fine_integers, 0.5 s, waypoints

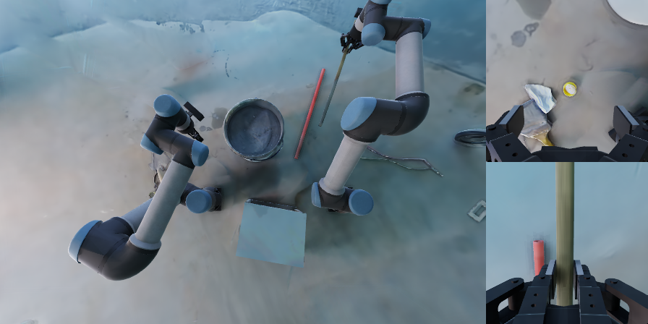R 805 -402 195, 3 0 -100, -34 -94 -1, 16. L 326 391 300, -5 4 -100, -68 -73 0, 85. Camera 73 77 1118, 14 9 -99, 0 -100 -9
80489,-40187,19493,-30901,5341,-443,1606,32593,39145,30044,-29054,11380,898,8493

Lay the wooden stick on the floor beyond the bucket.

83011,-45125,6135,-31051,5127,-239,0,32590,39146,30038,-29054,11380,900,8495
